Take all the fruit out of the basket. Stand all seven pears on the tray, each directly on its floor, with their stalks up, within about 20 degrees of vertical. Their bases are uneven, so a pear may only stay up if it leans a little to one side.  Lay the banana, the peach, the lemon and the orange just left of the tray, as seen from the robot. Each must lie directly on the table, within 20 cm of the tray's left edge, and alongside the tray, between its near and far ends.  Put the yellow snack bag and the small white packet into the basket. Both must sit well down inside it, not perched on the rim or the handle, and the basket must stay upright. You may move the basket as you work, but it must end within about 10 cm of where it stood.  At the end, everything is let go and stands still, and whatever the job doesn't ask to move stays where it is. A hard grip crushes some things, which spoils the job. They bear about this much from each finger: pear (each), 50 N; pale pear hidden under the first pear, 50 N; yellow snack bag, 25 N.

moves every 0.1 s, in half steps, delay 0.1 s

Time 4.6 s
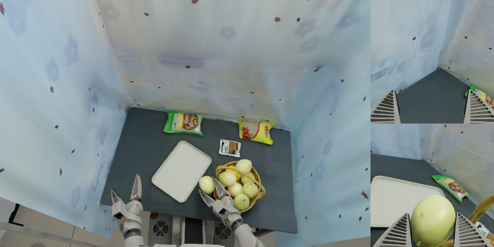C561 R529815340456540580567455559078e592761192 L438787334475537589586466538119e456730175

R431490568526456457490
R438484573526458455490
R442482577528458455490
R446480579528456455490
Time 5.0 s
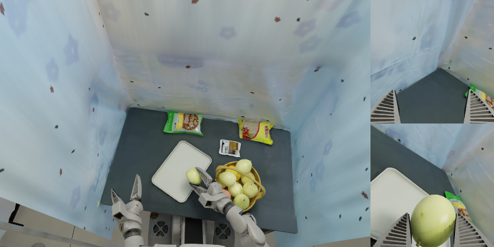C561 R514815352445543571528429565078e601773215 L438787334475537589586466538119e456730175

R446478579528456455490
R450474579526456453490
R452474579526456453490
R458472578526456455490
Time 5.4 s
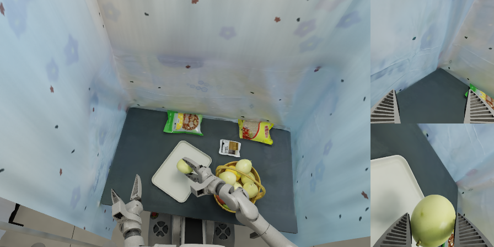C561 R504815365440553560482418555078e605778244 L438787334475537589586466538119e456730175

R460476574522456453490
R466478570519456451490
R469476568519456451490
R477480563519456451490
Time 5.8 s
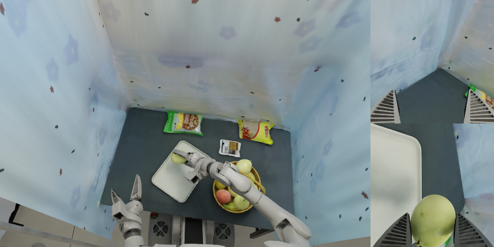C561 R497815376444567548440427533078e601775274 L438787334475537589586466538119e456730175

R481482559517456451490
R491486555513458449490e459422632
R495486550513458447490e454410625
R507484550513460447490
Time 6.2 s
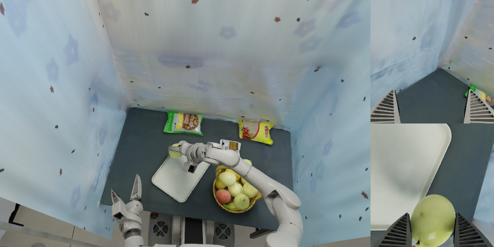C561 R495816385458582538412453505078e593764300 L438787334475537589586466538119e456730175

R510488542511460447490
R514496531507460448490
R517500527507460446490e432402570
R519506525509458445490e429406556
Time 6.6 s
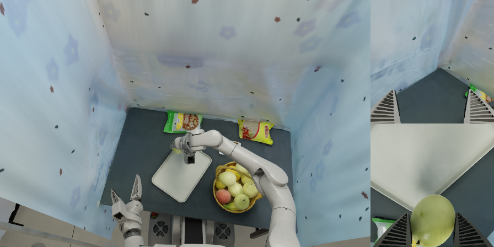C561 R499819391482592534403489477078e580748316 L438787334475537589586466538119e456730175

R522496537511458449490
R522516531509458451490
R519536521509458451490
R511546511506470466490
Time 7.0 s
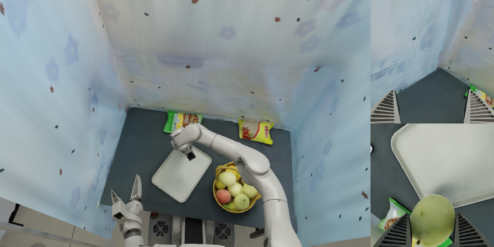C561 R505823397506592538417525451078e565735323 L438787334475537589586466538119e456730175

R502550504503482480490e451498491
R502532500501492490490e478498495
R498502506
R500496506
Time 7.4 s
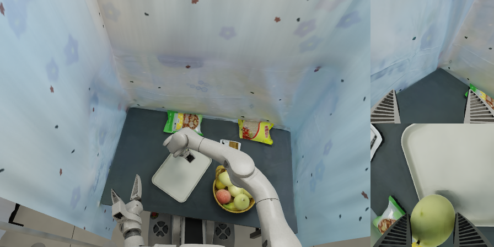C561 R505831397513591540427536442078e556735322 L438787334475537589586466538119e456730175

R504500504
R504500504
R504500504
hold
hold
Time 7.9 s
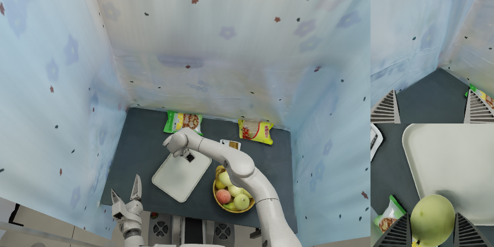C561 R506831398513590541427537442078e555735322 L438787334475537589586466538119e456730175

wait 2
R498508502
R496516504504500498490
R494518500
R494518494
R498514496
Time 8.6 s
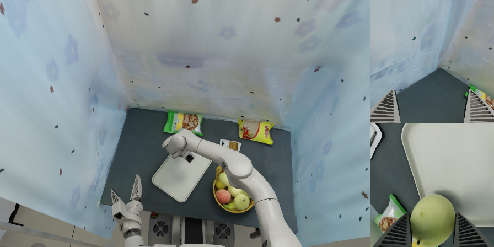C561 R505833399514589543428539443078e554736321 L438787334475537589586466538119e456730175

R498514496
R500510496500500500515
R498506496500500500515
R500506496500500500511
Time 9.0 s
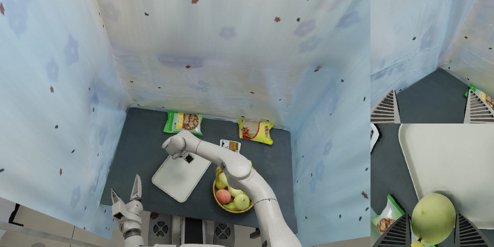C561 R505834399514589543428539443085e553736320 L438787334475537589586466538119e456730175

R500506494
R500506494
R500504494
R500504496
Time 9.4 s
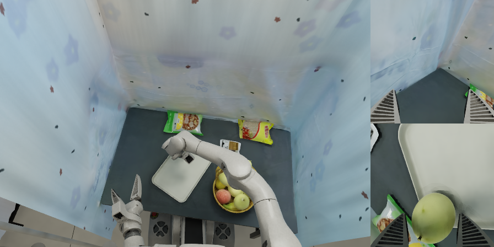C561 R505835399514589544428539443090e554737320 L438787334475537589586466538119e456730175

R500502496
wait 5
R500482492
R499464482498502502500
R513446477494504502500
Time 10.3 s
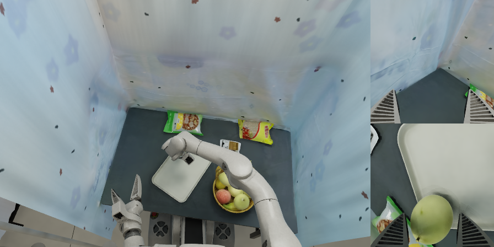C561 R505833397514589543427539443090e556736321 L438787334475537589586466538119e456730175

R529436474492506502500
R567438477484514507500
R599446477475520511500e594438527
R624464492473524511500e593434521
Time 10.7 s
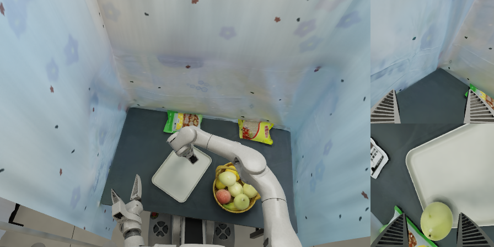C561 R512823388512594531421528445090e566732324 L438787334475537589586466538119e456730175

R631468507475526511500
R634478501473528513500
R632484493471528514500
R626476487473530515500e550472497
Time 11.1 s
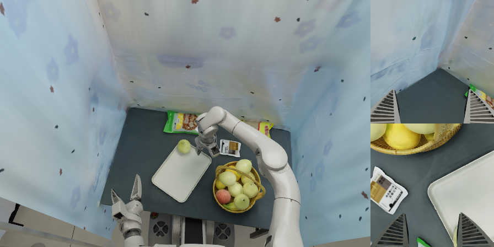C561 R537819386507599508410510457090e582723326 L438787334475537589586466538119e456730175

R619468482477530517500e556456497
R621456484483534517500
R617446480487538519500
R615446476489544521500
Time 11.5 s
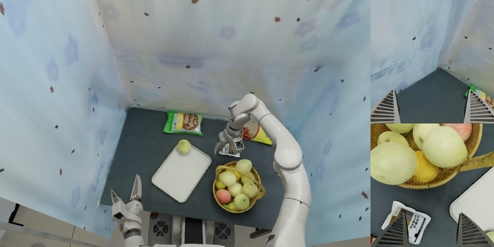C561 R561815380493599491403492478090e595716324 L438787334475537589586466538119e456730175

R613448472489548523500
R599458471489546523496
R581464476491540520500e558442461
R551486479495530516500e538464470
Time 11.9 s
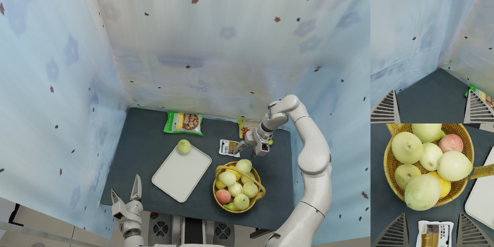C561 R581808371474596487404476512088e613707316 L438787334475537589586466538119e456730175

R527498485499520510500
R513510483498512506500
R508502498
R500496506
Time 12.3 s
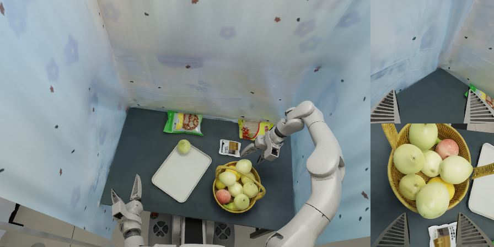C561 R587809368467593488408470524086e619703311 L438787334475537589586466538119e456730175

R500496504
R500496504
R502498504
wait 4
R493518490498500500500
R485538483
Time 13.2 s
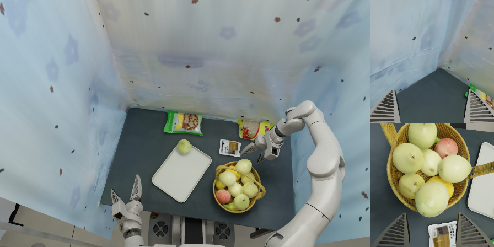C561 R586808368466593489408470525086e619703311 L438787334475537589586466538119e456730175

R481544477496502500500
R485540477
R485536479
R485536479
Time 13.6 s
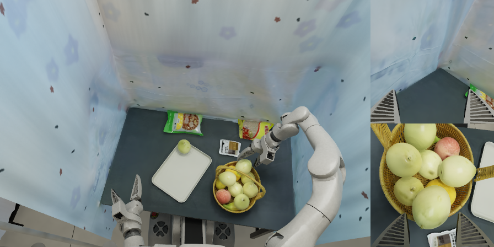C561 R583816365466593488408470526086e620704309 L438787334475537589586466538119e456730175

R491532480
R493528482
R497516488498500498493
R502508492498500498493
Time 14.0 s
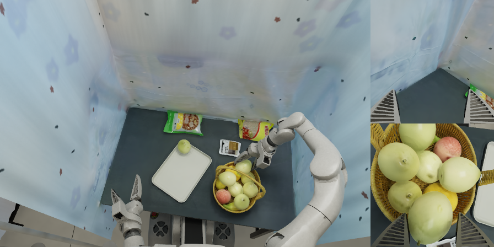C561 R581821362466593488408470526084e622705308 L438787334475537589586466538119e456730175

R500504496500500500487
R498502498500500500487
R498502498500500500487
R498502498500500500493
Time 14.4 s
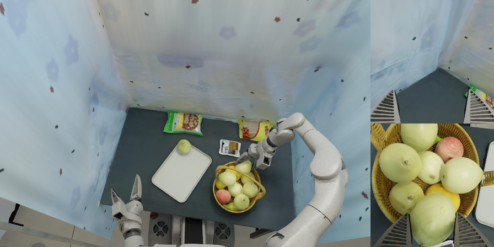C561 R581821362467593487408471526077e622705308 L438787334475537589586466538119e456730175

R498502498500500500493
R498494500500500500493
R496486500
R486470509502496500490
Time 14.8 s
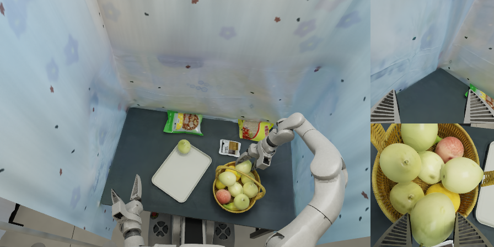C561 R581821362467594488408471526077e622704308 L438787334475537589586466538119e456730175

R477458515504492498490
R445458517510478493490
R417462520516468491490
R391472528521462489490
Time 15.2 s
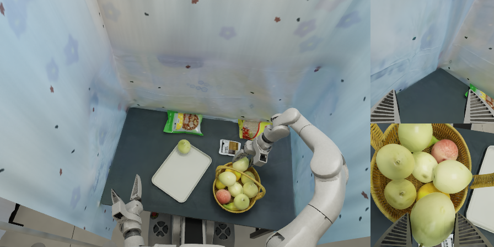C561 R574814364472595489405473515077e619699310 L438787334475537589586466538119e456730175

R381480530523460487490
R375486528525460489490
R375492527525462489490
R375496523523462489490
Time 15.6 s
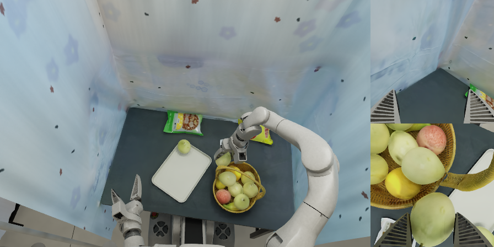C561 R551811371482598499403482485077e610692316 L438787334475537589586466538119e456730175

R375496523523462489490
R375504515523462489490e426512536
R372510507525462487490e422522532
R374522495523462487490
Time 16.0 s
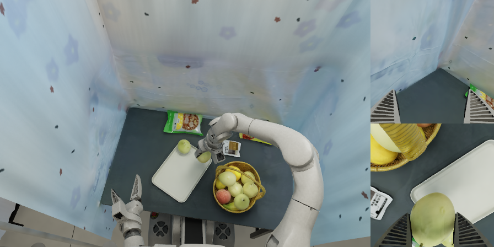C561 R526810377489598513409496458077e595691323 L438787334475537589586466538119e456730175

R373526489525458489490
R373532483527458489490
R375538474525458489490
R388556474521462489490e412556509
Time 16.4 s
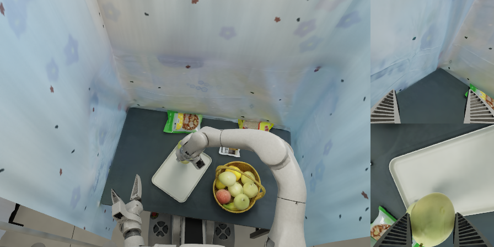C561 R502815376492595530425514435077e578695328 L438787334475537589586466538119e456730175

R403570475520468491490e420572504
R439572477510482495490
R467566482504492498490
R490538497
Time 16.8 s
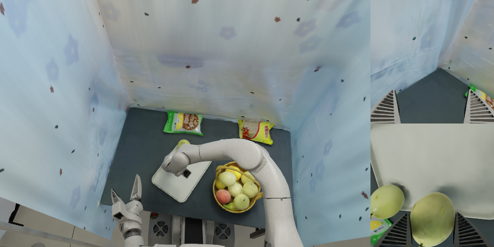C561 R487827373491592539439526425077e564705328 L438787334475537589586466538119e456730175

R496514496
hold
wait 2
R498508502
R496516502504500500490
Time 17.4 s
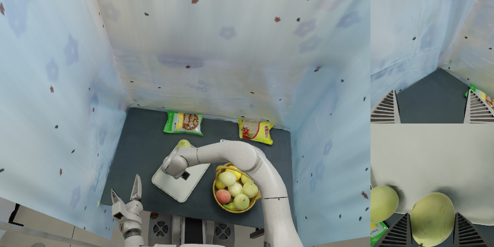C561 R486831373491591539440526425077e562709328 L438787334475537589586466538119e456730175

R496518500
R496516498
R498514498
R498512500e504524498
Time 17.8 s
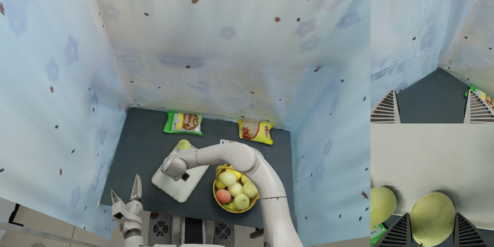C561 R485834373491591541440528425077e562711328 L438787334475537589586466538119e456730175

R498506498500500500515e504520500
R500502496500500500515
R498500498500500500511
R498500496
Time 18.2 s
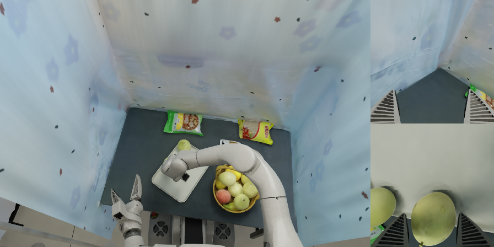C561 R486835373491590542440528426089e562714328 L438787334475537589586466538119e456730175

R498498496
hold
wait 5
R505486490
R511470479
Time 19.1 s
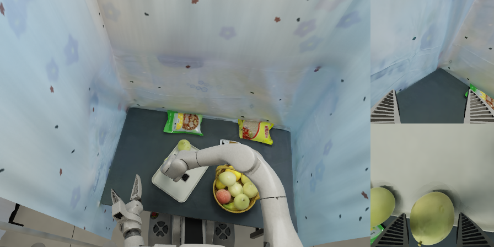C561 R485834372491591541440528425090e563713328 L438787334475537589586466538119e456730175

R521454473500502500500
R527444471500504500500
R548444457498512496500
R567446446496520494500
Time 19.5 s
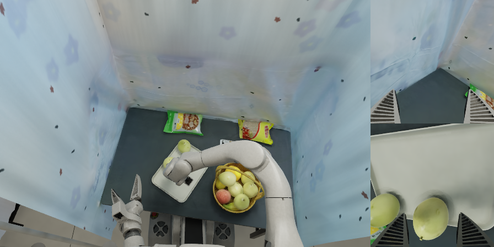C561 R491826364494591540438528426090e568707329 L438787334475537589586466538119e456730175

R583468442492526492500e544474500
R593488443491530490500
R595498441493528486500
R597500439495526482500
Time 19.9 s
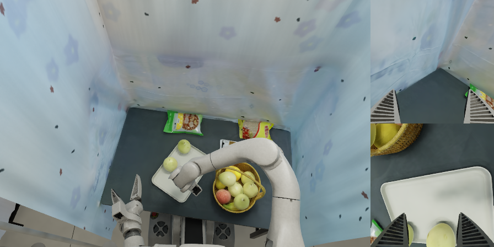C561 R508821351507594534428529437090e575701329 L438787334475537589586466538119e456730175

R601498443499522478496e494456496
R601494445501518476500e482446497
R598466467509504474494
R603452479513496471500
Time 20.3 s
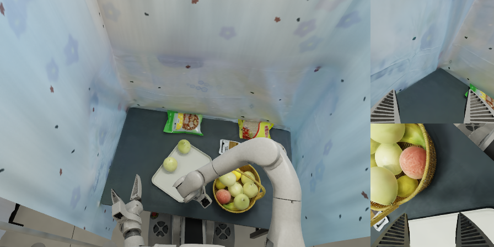C561 R529820338527591531426540446085e574695328 L438787334475537589586466538119e456730175

R600444495516488469500e469428486
R595442509518482469500e455418480
R571466524515484477500
R554496531509492486500
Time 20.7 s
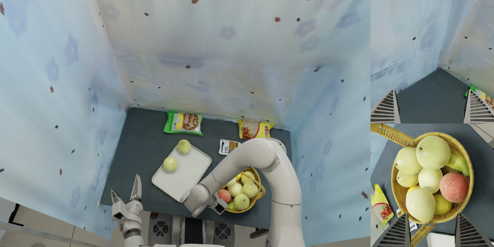C561 R549810337541581542441559445083e570683326 L438787334475537589586466538119e456730175

R527504521506496494500e482480493
R509502510e482480493
R502498506
R502500504
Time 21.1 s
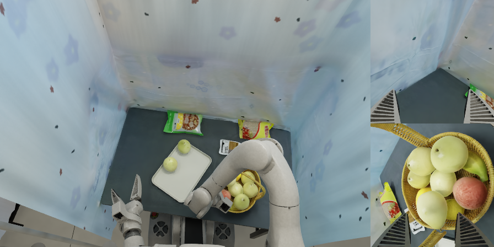C561 R553810340544577546445563445083e567680325 L438787334475537589586466538119e456730175

R502500502
R504500502
R502500504
hold
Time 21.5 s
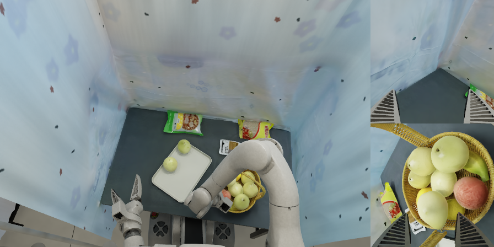C561 R554810340544577546445563445083e567680325 L438787334475537589586466538119e456730175

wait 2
R511516511498498500500
R519534521496494500500
R519538521496494500500e482490495
R515534517e472488493
